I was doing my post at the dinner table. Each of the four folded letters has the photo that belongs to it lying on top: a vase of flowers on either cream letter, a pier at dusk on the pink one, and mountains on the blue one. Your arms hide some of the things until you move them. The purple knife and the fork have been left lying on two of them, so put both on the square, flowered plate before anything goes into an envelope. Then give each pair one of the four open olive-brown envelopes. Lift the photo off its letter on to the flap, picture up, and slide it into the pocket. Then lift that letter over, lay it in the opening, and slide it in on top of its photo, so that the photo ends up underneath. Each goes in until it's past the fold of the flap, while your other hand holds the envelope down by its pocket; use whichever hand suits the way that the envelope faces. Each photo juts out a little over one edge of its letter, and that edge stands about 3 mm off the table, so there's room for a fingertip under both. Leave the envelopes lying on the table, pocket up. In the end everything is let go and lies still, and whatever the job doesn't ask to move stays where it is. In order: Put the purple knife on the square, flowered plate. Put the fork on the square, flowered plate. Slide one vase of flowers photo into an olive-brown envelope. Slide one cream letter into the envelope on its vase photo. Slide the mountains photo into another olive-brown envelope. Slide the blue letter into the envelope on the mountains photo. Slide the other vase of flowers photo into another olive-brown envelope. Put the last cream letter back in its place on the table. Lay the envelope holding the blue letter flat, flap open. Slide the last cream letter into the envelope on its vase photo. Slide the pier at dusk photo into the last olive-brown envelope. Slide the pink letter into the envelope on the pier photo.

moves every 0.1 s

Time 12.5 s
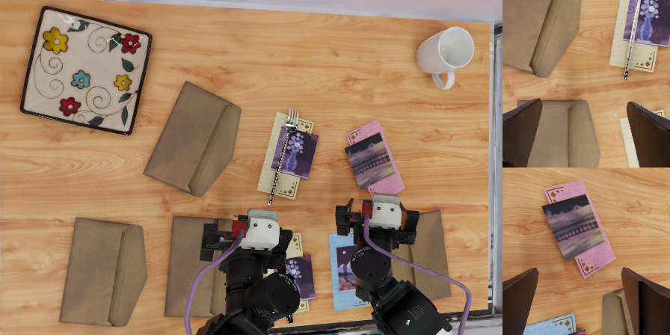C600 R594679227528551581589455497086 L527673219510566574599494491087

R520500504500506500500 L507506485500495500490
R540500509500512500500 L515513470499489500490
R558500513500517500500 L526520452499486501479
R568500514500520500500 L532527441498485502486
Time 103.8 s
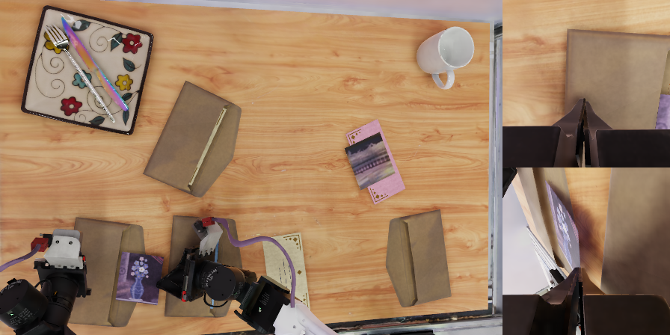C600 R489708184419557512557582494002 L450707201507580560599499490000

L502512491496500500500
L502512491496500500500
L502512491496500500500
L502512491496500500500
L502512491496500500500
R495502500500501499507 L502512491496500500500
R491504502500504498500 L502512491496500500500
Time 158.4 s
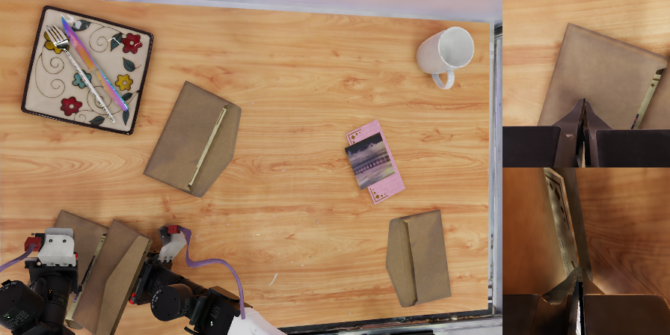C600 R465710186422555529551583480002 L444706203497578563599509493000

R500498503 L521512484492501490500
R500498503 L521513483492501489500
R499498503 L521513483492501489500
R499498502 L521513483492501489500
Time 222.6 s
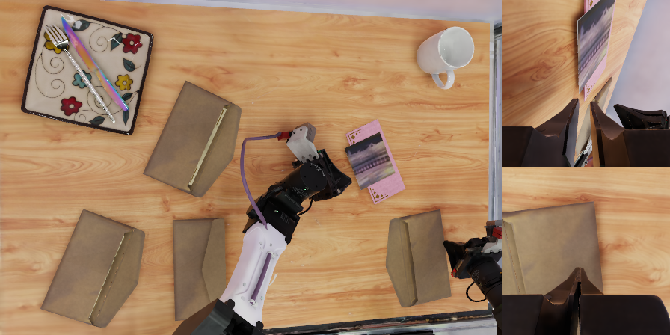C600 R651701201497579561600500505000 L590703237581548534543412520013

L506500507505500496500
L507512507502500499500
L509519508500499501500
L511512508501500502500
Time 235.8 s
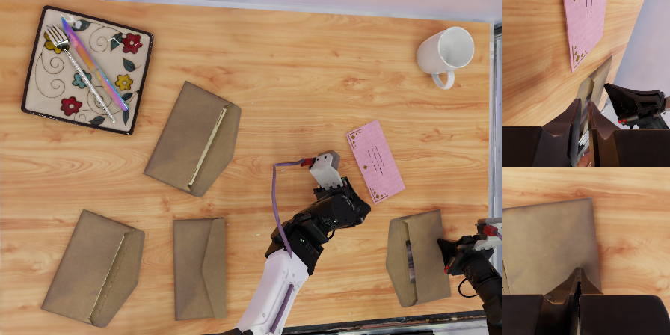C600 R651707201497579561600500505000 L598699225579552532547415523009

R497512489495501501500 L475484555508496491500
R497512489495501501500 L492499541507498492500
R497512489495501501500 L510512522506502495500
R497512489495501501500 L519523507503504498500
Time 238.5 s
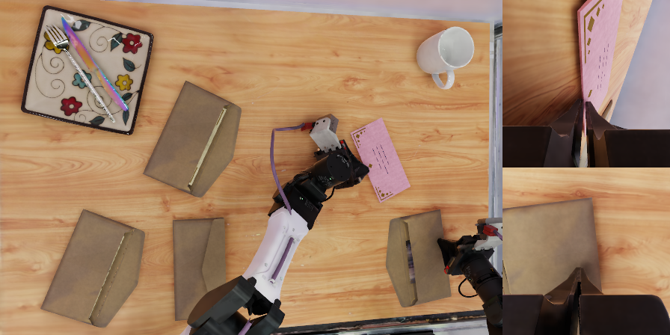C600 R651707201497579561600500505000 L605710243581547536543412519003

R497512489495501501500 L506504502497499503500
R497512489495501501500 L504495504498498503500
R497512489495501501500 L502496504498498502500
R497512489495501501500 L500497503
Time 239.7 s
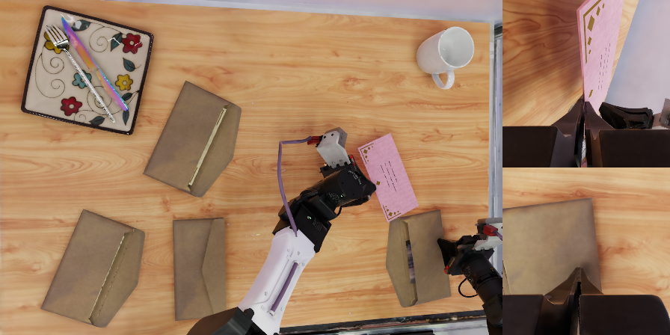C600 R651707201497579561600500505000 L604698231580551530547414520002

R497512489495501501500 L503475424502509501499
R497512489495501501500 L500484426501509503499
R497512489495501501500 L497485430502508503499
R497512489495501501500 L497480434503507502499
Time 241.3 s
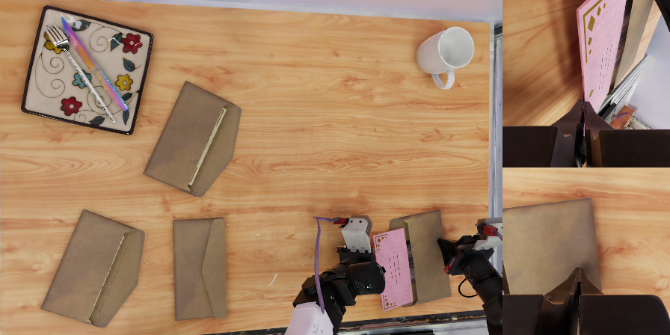C600 R651707201497579561600500505000 L611706183579561510560421509002

R497512489495501501500 L504494505501497498499
R497512489495501501500 L504494505501497498499
R497512489495501501500 L504494504501497497499
R497512489495501501500 L503494504500498497499
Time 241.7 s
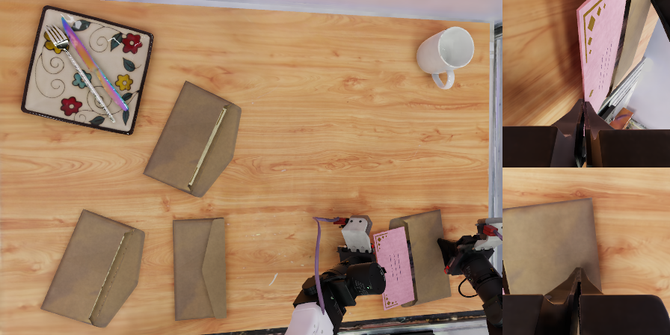C600 R651707201497579561600500505000 L612705184579560512560420509002

R497512489495501501500 L502495503
R497512489495501501500 L501498501
R497512489495501501500
R497512489495501501500
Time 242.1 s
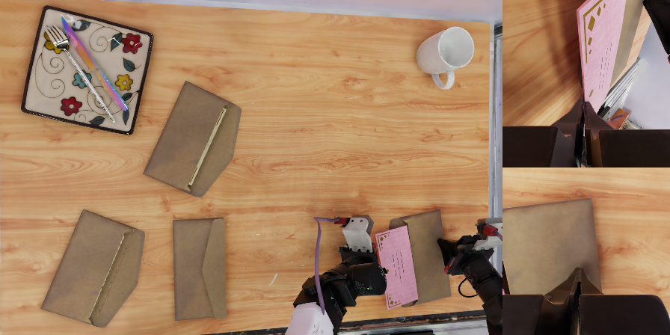C600 R651707201497579561600500505000 L613704184580559512558419510002

R497512489495501501500
R497512489495501501500
R497512489495501501500
R497512489495501501500
R497512489495500501500
R497512489495501501500
R497512489495501501500
R497512489495501501500 L497503500500502500499
R497512489495501501500 L496505499500503500499
R497512489495501501500 L498507500
R497512489495501501500 L501509499
R497512489495501501500 L501509498
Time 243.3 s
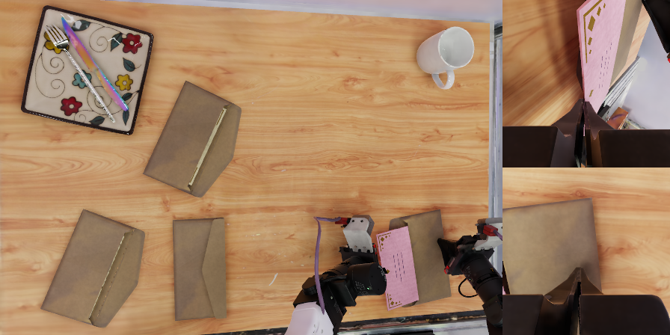C600 R651707201497579561600500505000 L613705184580559512558419510002

R497512489495501501500 L500509498
R497512489495501501500 L500504499
R497512489495501501500
R497512489495501501500
R497512489495501501500
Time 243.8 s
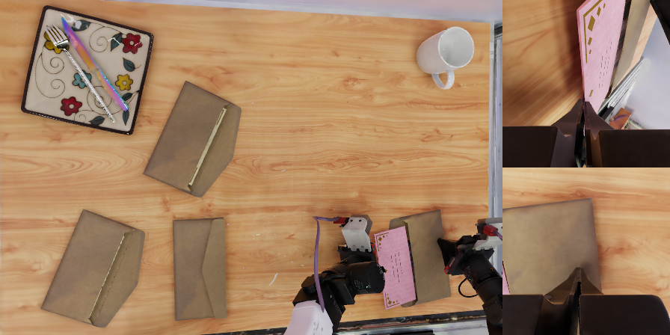C600 R651707201497579561600500505000 L613706183580559511558419510002

R497512489495501501500
R497512489495501501500
R497512489495501501500
R497512489495501501500
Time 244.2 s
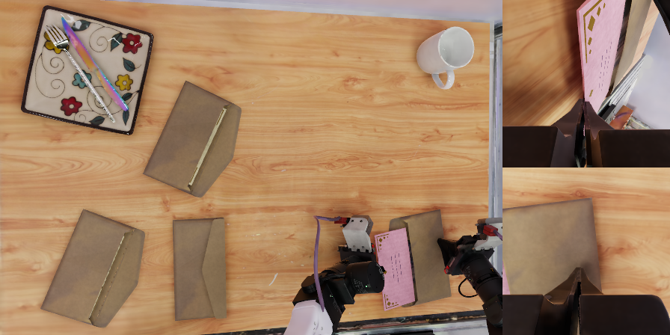C600 R651707201497579561600500505000 L613707183580559509558419508002

R497512489495501501500
R497512489495501501500 L501499502
R497512489495501501500
R497512489495501501500
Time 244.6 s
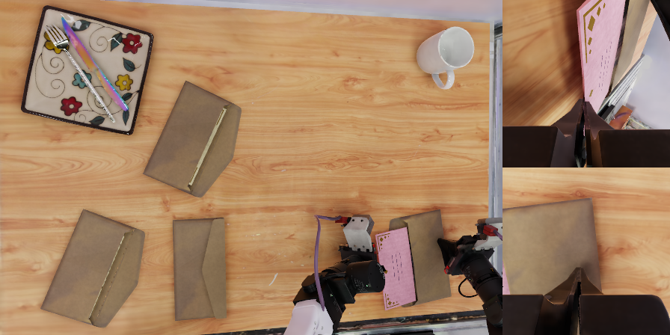C600 R651707201497579561600500505000 L613706183581559510558419508002

R497512489495501501500
R497512489495501501500
R497512489495501501500 L504502502
R497512489495501501500 L509504503499499501499
R497512489495501501500 L521505506500499499499
R497512489495501501500 L529506506499499498499
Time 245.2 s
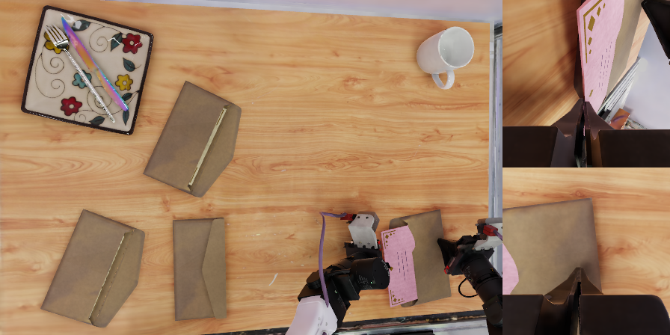C600 R651707201497579561600500505000 L618706186582556510556417507002

R497512489495501501500 L533508505499499498499
R497512489495501501500 L534509505498498499499
R497512489495501501500 L531510501
R497512489495501501500 L528509497498499502499
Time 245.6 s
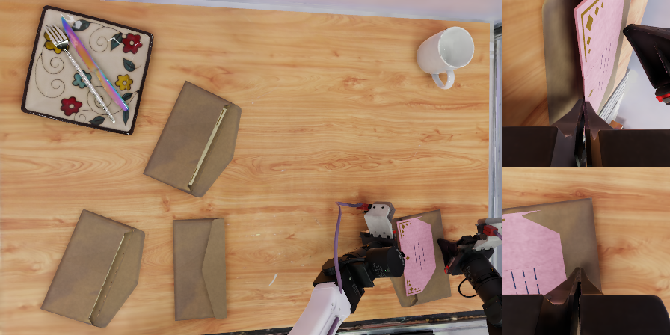C600 R651707201497579561600500505000 L629708190585552511552415506001

R497512489495501501500 L518508493498499503499
R497512489495501501500 L511507492498499503499
R497512489495501501500 L503506493498499503499
R497512489495501501500 L501506494498498503499
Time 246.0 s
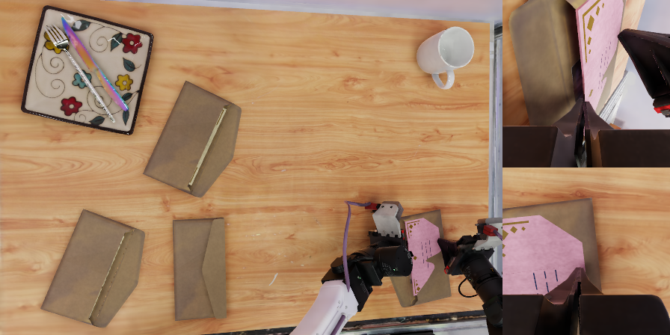C600 R651707201497579561600500505000 L633708190585551511551414506001

R497512489495501501500 L500506494498498504499
R497512489495501501500 L500505494498498503499
R497512489495501501500 L500506494498498503499
R497512489495501501500 L500506494498498503499
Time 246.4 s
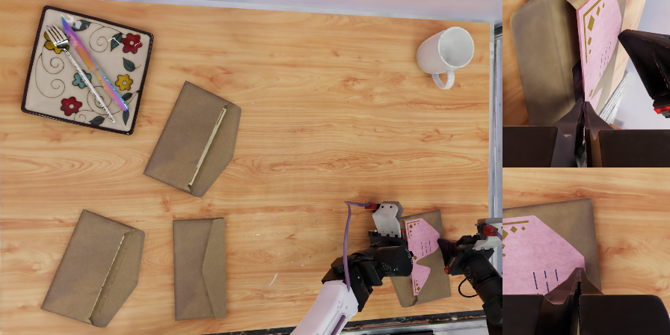C600 R651707201497579561600500505000 L633708190585552511551414506001

R497512489495501501500 L500506494498499503499
R497512489495501501500 L499505495499499503499
R497512489495501501500 L498505496
R497512489495501501500 L498505497
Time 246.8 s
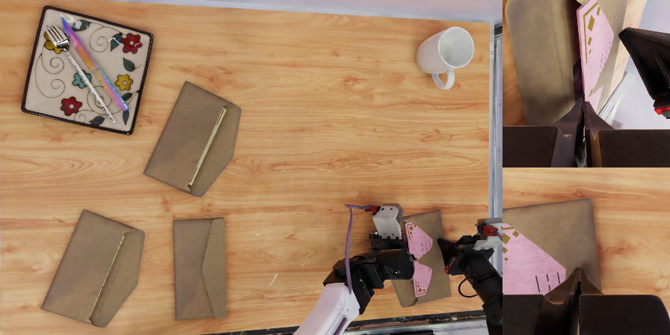C600 R651707201497579561600500505000 L633708189584552511552415508001

R497512489495501501500 L497505498
R497512489495501501500 L497505498
R497512489495501501500 L497504498
R497512489495501501500 L497505498
R497512489495501501500 L497504498
R497512489495501501500 L498504498
R497512489495501501500 L498504498
R497512489495501501500 L498503499
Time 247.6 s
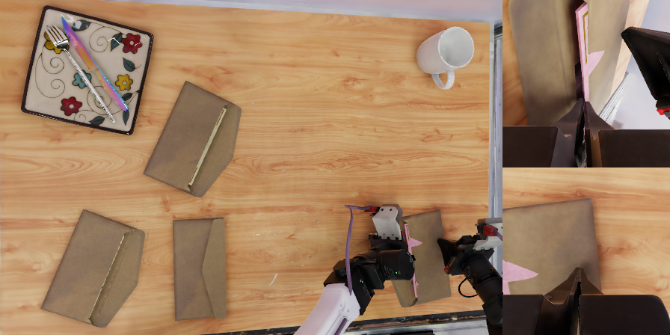C600 R651707201497579561600500505000 L633709189584553511552415508001

R497512489495501501500 L498503500
R497512489495501501500 L498502500
R497512489495501501500 L499502500
R497512489495501501500 L499501501
R497512489495501501500
R497512489495501501500 L499501501500500500514
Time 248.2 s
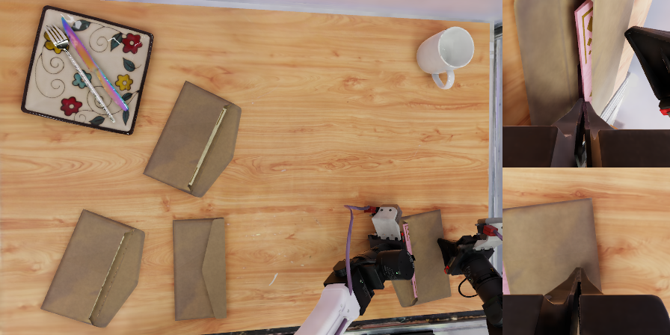C600 R651707201497579561600500505000 L633709188583554511554416508002

R497512489495501501500 L499501501500500500509
R497512489495501501500 L500499501500500499507
R497512489495501501500
R497512489495501501500
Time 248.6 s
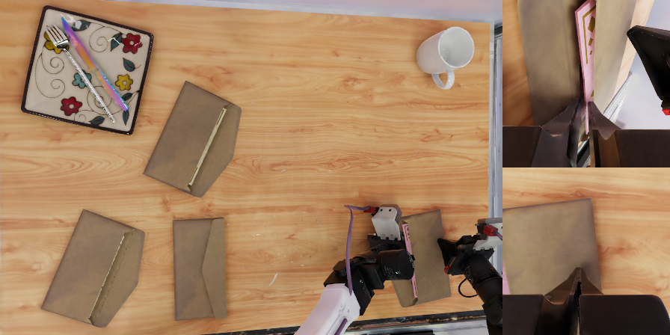C600 R651707201497579561600500505000 L633710188583554511554416508009

R497512489495501501500
R497512489495501501500
R497512489495501501500 L500492501501500498500
R497512489495501501500 L499484501501500497500
R497512489495501501500 L494472501
R497512489495501501500 L490459500
R499505495498500501500 L480451498500500499505
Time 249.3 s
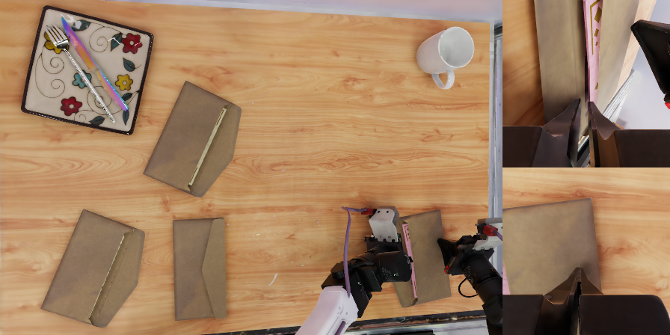C600 R651707201497579561600500505000 L630709187582557510556418509009

R500498502501500500500 L473443498501500498505
R503479506507500496500 L471438498502500495519
R506460510514500492500 L473434498503500492516
R506451510517500490500 L478438501503500490527
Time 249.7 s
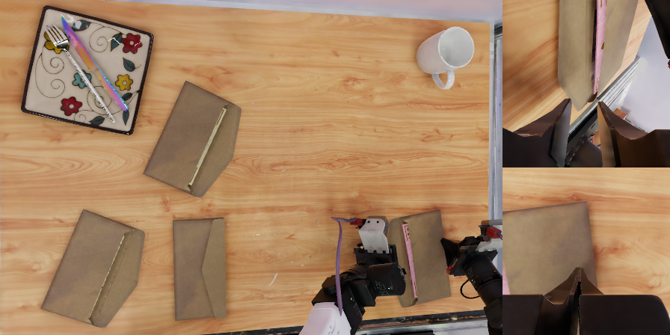C600 R653703202501576565600495504000 L618702183579561509560421510030

R503449509517500490500 L480445501503500490516
R498464501507499497515 L483451501503500490527
R494479495498500503515 L484452499503500490517
R492483494493499506529 L493454501503501489512
